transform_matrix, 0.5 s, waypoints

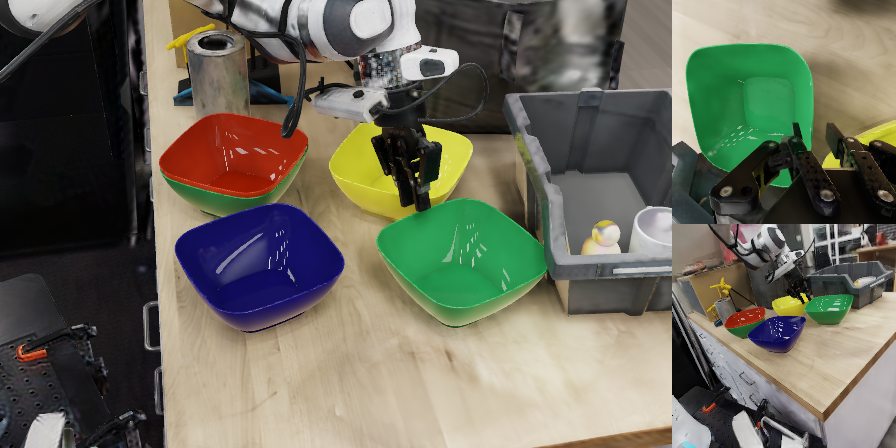R 659 -99 103, -1 -37 -93, -2 93 -37, 32. Camera 36 -918 856, 41 68 -61, 86 -52 0
matrix: -1.000 -0.023 -0.008 0.659 -0.019 0.930 -0.367 -0.099 0.016 -0.367 -0.930 0.103; gripper: 0.032

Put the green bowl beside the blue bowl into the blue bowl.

matrix: -0.999 -0.034 0.010 0.662 -0.035 0.930 -0.365 -0.104 0.003 -0.366 -0.931 0.083; gripper: 0.000
